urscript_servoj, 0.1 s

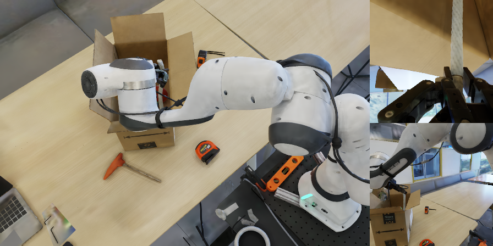R joints 48 31 -16 -85 -37 93 126, 608 205 343, 16 -74 -66, 99 13 9, 17. Camera 58 554 1228, 35 -28 -89, -64 -77 -1
servoj([0.8415, 0.5343, -0.2855, -1.4796, -0.6500, 1.6208, 2.2071])
rq_move(205)

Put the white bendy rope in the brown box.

servoj([0.8473, 0.5663, -0.2874, -1.4622, -0.6214, 1.6242, 2.2286])
rq_move(86)
